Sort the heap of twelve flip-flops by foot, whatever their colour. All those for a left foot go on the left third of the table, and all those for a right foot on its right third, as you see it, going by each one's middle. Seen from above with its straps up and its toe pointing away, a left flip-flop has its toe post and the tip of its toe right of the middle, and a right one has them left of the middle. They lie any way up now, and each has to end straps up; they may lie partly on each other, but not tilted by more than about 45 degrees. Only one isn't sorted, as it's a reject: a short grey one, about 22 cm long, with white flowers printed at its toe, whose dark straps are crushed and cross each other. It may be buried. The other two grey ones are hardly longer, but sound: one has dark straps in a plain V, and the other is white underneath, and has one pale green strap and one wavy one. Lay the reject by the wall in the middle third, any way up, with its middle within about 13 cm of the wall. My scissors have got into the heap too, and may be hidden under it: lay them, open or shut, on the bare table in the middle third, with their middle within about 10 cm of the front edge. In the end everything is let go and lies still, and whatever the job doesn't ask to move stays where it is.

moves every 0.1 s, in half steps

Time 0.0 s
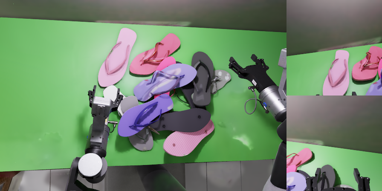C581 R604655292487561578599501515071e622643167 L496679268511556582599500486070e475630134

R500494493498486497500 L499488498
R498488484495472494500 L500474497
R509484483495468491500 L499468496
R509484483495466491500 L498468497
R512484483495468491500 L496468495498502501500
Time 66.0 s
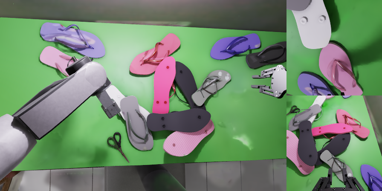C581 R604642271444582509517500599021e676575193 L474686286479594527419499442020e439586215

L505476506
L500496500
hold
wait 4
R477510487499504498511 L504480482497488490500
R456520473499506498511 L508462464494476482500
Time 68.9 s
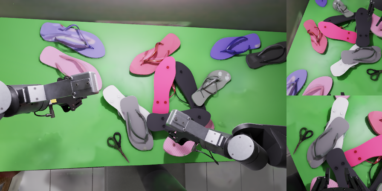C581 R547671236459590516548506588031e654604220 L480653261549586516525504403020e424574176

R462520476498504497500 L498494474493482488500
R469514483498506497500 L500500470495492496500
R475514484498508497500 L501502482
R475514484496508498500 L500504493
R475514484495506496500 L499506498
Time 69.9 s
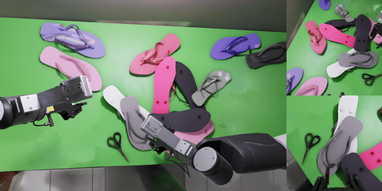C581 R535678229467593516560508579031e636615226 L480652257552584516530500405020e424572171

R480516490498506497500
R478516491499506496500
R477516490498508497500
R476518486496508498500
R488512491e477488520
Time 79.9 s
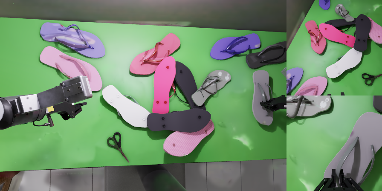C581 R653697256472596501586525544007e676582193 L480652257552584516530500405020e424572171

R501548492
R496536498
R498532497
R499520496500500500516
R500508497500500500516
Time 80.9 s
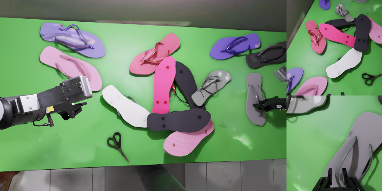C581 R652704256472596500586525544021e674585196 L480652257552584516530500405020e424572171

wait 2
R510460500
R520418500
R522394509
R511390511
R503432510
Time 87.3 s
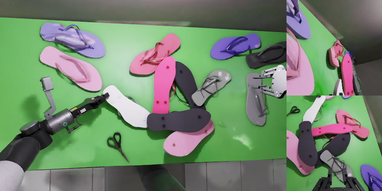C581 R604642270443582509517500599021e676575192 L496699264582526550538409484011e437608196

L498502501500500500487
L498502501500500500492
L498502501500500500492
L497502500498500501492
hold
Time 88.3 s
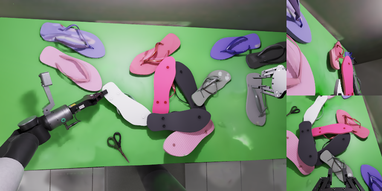C581 R604642270443582509517500599021e676575192 L495698268583526550538409484008e438608196

L480480553
L484474548
L488458537
L493448523
L497442510
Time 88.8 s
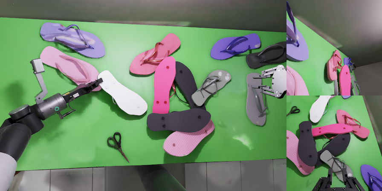C581 R604642270443582509517500599021e676575192 L491690277582527550539409485006e437605197

L501440504
L501460502
L501482502
L503496500
hold
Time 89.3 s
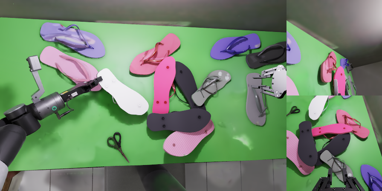C581 R604642270443582509517500599021e676575192 L491684277582526550539409484006e433600195

hold
L498480501
L494462502
L490452503504502505495
L490452503507506510495
L491452502512514519495
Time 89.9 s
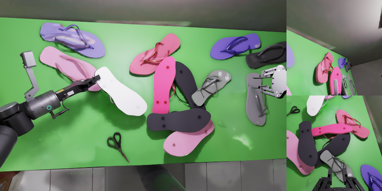C581 R604642270443582509517500599021e676575192 L490675277583530548543412480006e430593192

L490454503515518526495
L486450505518518527495
L484452505518520527495
L476458506516520528495
L470460508518518529495
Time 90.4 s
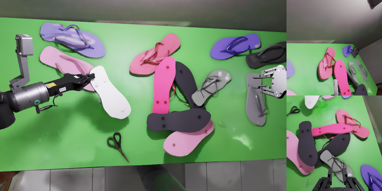C581 R604642270443582509517500599021e676575192 L485665276581545537558430459006e427584188

L463466508518518529495
L460472508516520528495
L459478506518520527495
L455484507518518527495
L454490505516518528495
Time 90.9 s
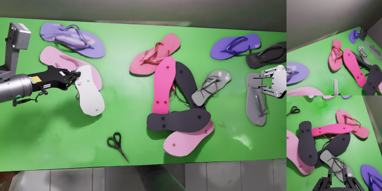C581 R604642270443582509517500599021e676575192 L475661277573561531564454439006e426580185

L455490507516520528495
L455492507516520528495
L455496507516518528495
L455496507516518528495
L456496506516520528495
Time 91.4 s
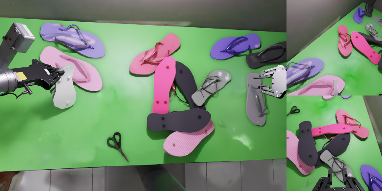C581 R604642270443582509517500599021e676575192 L463661278560575528560482422006e425578184

L456496506516520528495
L455498504516520528495
L455498504521518524495
L458498505524518522495
L454502503526516520495
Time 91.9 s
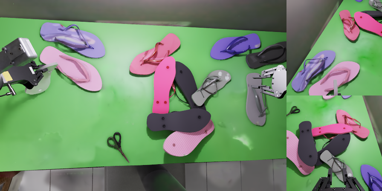C581 R604642270443582509517500599021e676575192 L451660280546582535546511412006e425576181

L456504499526516518495
L454510495525514519495
L455512497526514520495
L456516496526516520495
L458520495527516519495
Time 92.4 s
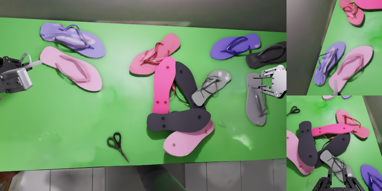C581 R604642270443582509517500599021e676575192 L440661281538578550528542414006e424574176

L458526495526514518495
L461532492525514519495
L468540494526516520495
L474546492525516519495
L483550491523516517495
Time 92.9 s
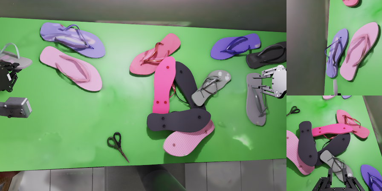C581 R604642270443582509517500599021e676575192 L431668282533568566506568427006e425576177

L487552493525516519495
L494554492525516519495
L498556491525516519495
L500556490525516519495
L500556490523516520495e510550520
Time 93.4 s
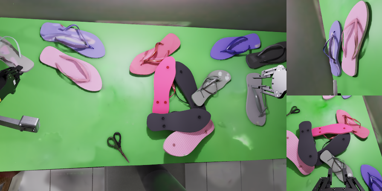C581 R604642270443582509517500599021e676575192 L429679282532555577482584448006e426584183

L501558492523514520495e513558517
L501554494526514518495
L503556490525516519495
L500554493525516519495
L501558492515510513495
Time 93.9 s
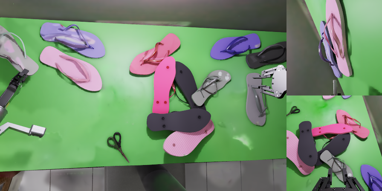C581 R604642270443582509517500599021e676575192 L429691282535540585462589473006e432599190

L500558493508506507495
L501550494
L501548494
L502540496
L502534496
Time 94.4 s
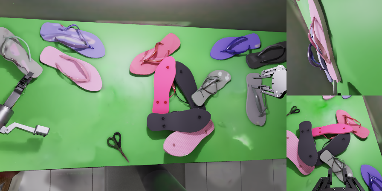C581 R604642270443582509517500599021e676575192 L429701282536538585460589477006e441613195

L501522494498500501525
L501512494498500501525
L501504494498500501518
L502504496
hold
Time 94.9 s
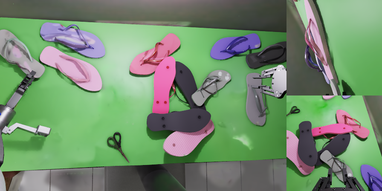C581 R604642270443582509517500599021e676575192 L429703282535539585459588476028e442615195

hold
hold
L492498476
L481494452
L474480447
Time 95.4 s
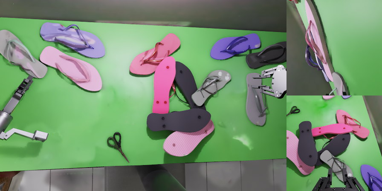C581 R604642270443582509517500599021e676575192 L427702276536539585460588477028e439612192

L479468453
L487452470
L493444480
L497436492
L498434497
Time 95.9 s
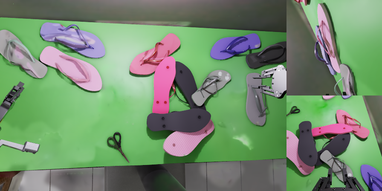C581 R604642270443582509517500599021e676575192 L425689270535540585460588475028e430597185

L498458501
L500482503
hold
hold
hold
hold
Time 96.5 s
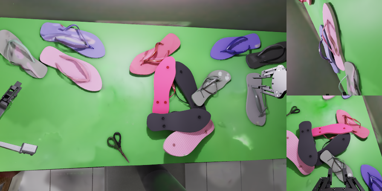C581 R604642270443582509517500599021e676575192 L425686270536539585460588476028e428591183

R498520481509494498515 L523484500490496497500
R498540461518488497515 L549470498482492493500
R500554444516486495509 L561452501481492489500
R501554446516488495500 L564454498480494490500
R500554447518488497500 L563452500480494490500
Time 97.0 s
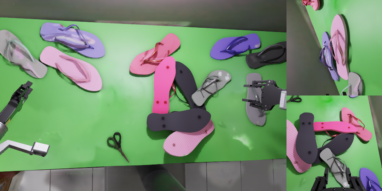C581 R603652262444581517505483598036e678575183 L437679268533553578466584457028e425578176

R501554446518488497500 L563454500480492490500
R501556446516488498500 L563452500480492490500
R500556447516488498500 L563452500480492490500
R502554450515488496500 L561450501483492491500
R501550452515488496500 L561450501483494491500
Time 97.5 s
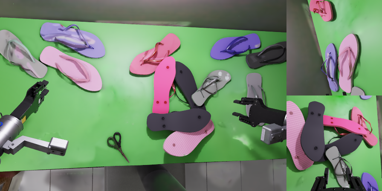C581 R602665251444579525492465593036e679574175 L452669267531565569477576439028e425567168

R502540463518488497500 L560452499480494490500
R501530469518486497500 L560452499480492490500
R502526476518488497500 L560452499481492492500
R500524477516488498500 L558452500481494492500
R502524476516488498500 L547460502481494492500
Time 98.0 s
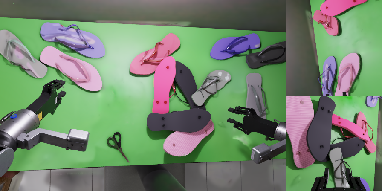C581 R602671245442575532480449583036e678573173 L466659266532576556488562423028e426564164

R503526478518488497500 L535470503481494492500
R503528478518488497500 L528476504478492491500
R503528478518488497500 L528478504480492490500
R503528478518488497500 L528478504481494492500
R501526479516486495500 L527480502480494493500
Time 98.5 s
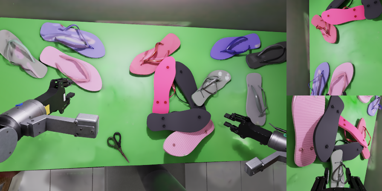C581 R601677241440570539468435569036e678573174 L473654265534584542498545411028e425566167

R501528479516486495500 L526478505481492492500
R499528483518488497500 L526480505481492492500
R500530480518488497500 L527482502480492490500
R498530481518488497500 L528480504480492490500
R498530484518488497500 L526482505480492490500
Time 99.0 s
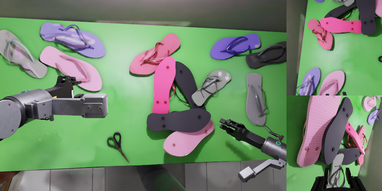C581 R600683237437564544459425551036e678575177 L479650264538589527508526404028e424571172

R496530485519486495500 L528482504480492490500
R495532486510492497500 L527484502480492493500
R495532486502496499500 L528484504481494492500
R497518492 L519490505490496493500
R502508496 L516494505491496495500
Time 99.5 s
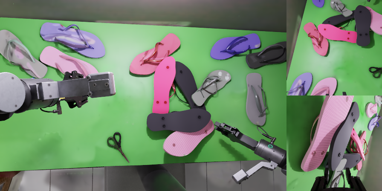C581 R598688235435562544455422543036e678579182 L485647264542589515515509402029e425576179

R504504499 L520496500485494494500
R504502499 L521496501488496494500
L511498501493498498500
L511498501
L514498502
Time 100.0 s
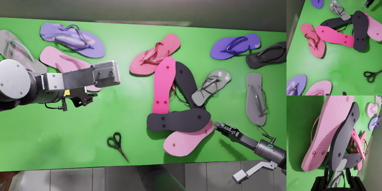C581 R599688235435562544455422543036e678579182 L488647264544589509518501402029e425578183

L517498499499500498500
L517498499
L511498501
L507498502
hold
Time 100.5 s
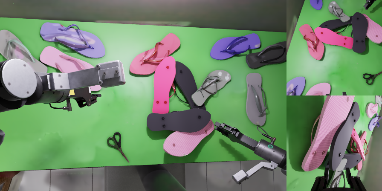C581 R599688235435562544455422543036e678580183 L490647264544589509518500402029e425579184

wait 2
R486524511
R474546522
R466538518
R471526512
R476518511
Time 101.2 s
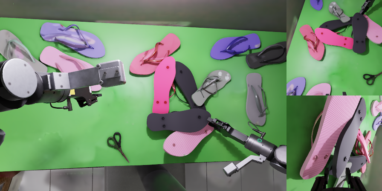C581 R595696239436562545455422544036e676586191 L490646264545589509518500402029e425579184

R477516510
R479514511
R479514511
R485508507500500500464
R491502502500500500464
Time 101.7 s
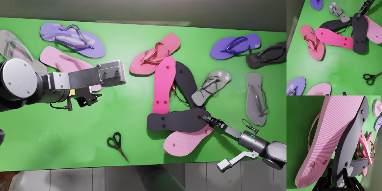C581 R591699242436562545454422543019e674590195 L490646264545589509518500402029e425579184

R494498499500500500478
R496500498500500500485
R496500498498500501486
R496500498498500501486
R496500498500500500486
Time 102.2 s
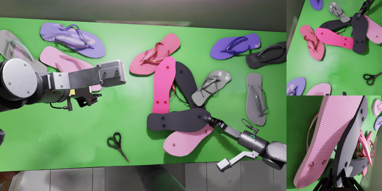C581 R591699242436562545455422544014e674590195 L490646264545589509518500402029e425579184

hold
hold
R498494501
R500486507
R502460509
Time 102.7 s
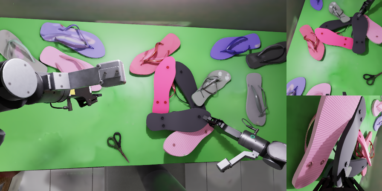C581 R591697242436563544455423544013e674588193 L490646264545589509518500402029e425579184

R503438510
R506428511503500500488
R506426511503500500490
R506424511503502500492
R503422510504502502493
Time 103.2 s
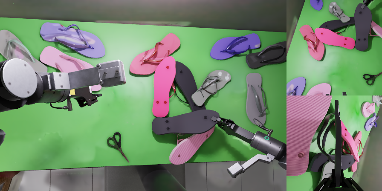C581 R591681242436563544454423544007e678579184 L490646264545589509518500402029e425579184

R500452510504502502494
R502482509503502500494
R501494504
R502494506
R502494506
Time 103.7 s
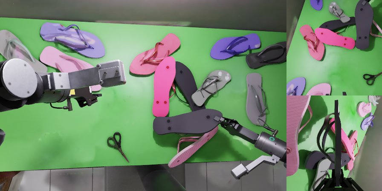C581 R591677243436563544454422544006e678577180 L490646264545589509518500402029e425579184

R501496504
R500498503
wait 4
R472500499486506505495
R443500498471512512495
R422496497468512514495
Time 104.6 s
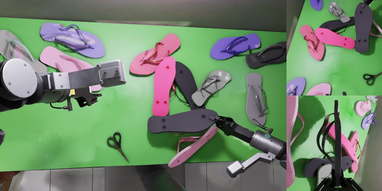C581 R585677243436565541463427557006e677579185 L490646264545589509518500402029e425579184

R422496497470512513495
R421498495471512515495
R424502496470512513495
R424506493468512514495
R424508493468512514495
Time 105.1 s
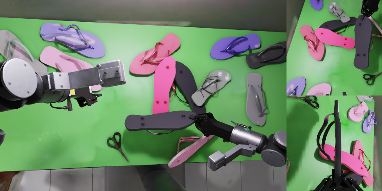C581 R566677243432567531481444581006e673587198 L490646264545589509518500402029e425579184

R427514493469512512495
R427514493470512513495e468550540
R427514493470514513495e467552533
R430518491467514513495
R427516491468512514495
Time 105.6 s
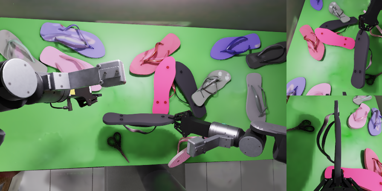C581 R548680242428566521499469595006e665599208 L490646264545589509518500402029e425579184

R428516495468514514495
R428518495467514513495
R428518495467514513495
R428516495468514514495
R428516495468514514495
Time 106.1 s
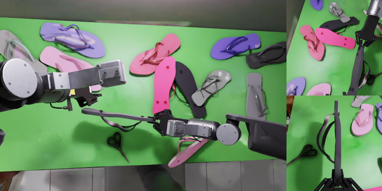C581 R530684241422562512515500599006e654610215 L490646264545589509518500402029e425579184

R428518495468516514495e450558498
R427516493468516514495e450560493
R427518488467514513495
R427516491467514513495
R427516493467514513495
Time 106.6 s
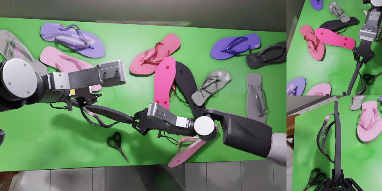C581 R513688241417555507528531591006e641623215 L490646264545589509518500402029e425579184

R427518493468514514495
R428522492467516516495
R431526492465516514495
R441538492467514513495
R448548495468514514495e435542464
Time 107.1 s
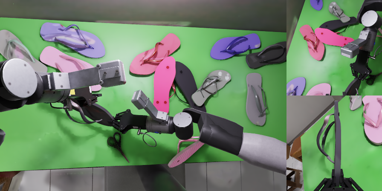C581 R497694240411545504533560573006e626632212 L490646264545589509518500402029e425579184

R471550495477512510495e452534467
R488546491484508505495
R496536495491502502495
R497530500
R498516497501500502525
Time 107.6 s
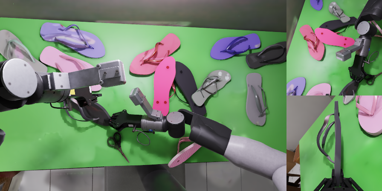C581 R494704241410542504535567565009e619636208 L490646264545589509518500402029e425579184

R497506492500500500525
R497502492498500501518
R498502494
R498502494
R498502494
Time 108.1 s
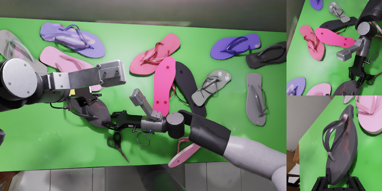C581 R494704240409542504534568565029e619637207 L490646264545589509518500402029e425579184

R498500497
R523496497
R550494497
R562484498
R554470498
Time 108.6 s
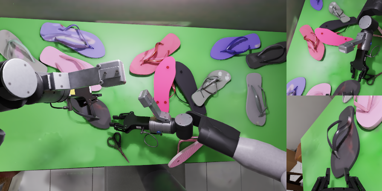C581 R502701239409542504534568565029e626635206 L490646264545589509518500402029e425579184

R534452502
R521444504
R511436504e531492488
R509436505e529492488
R507462502
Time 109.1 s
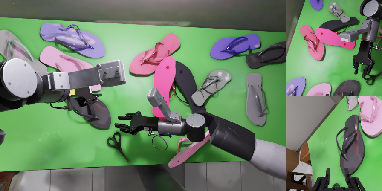C581 R506687239409541504534568565029e635632205 L490646264545589509518500402029e425579184

R506488501
R506502501
R504502502
R504502502
R504502502
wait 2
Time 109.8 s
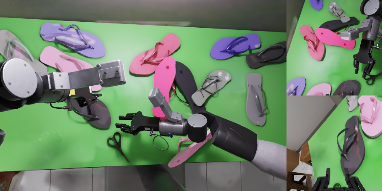C581 R506687239409542504534568565029e637631205 L490646264545589509518500402029e425579184

hold
R526496488502490496500
R550490477504480492500
R563486480508478491500
R563484480508478491500
R564486476508478491500
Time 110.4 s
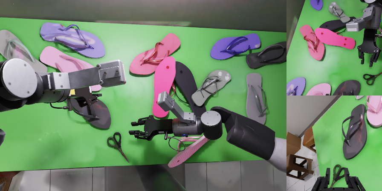C581 R519684233413548490526563573029e646625207 L490646264545589509518500402029e425579184

R564484478508478491500
R563484477508478491500
R561484478508478491500
R563484477505476491500e533468497
R564484478507476492500e531468494
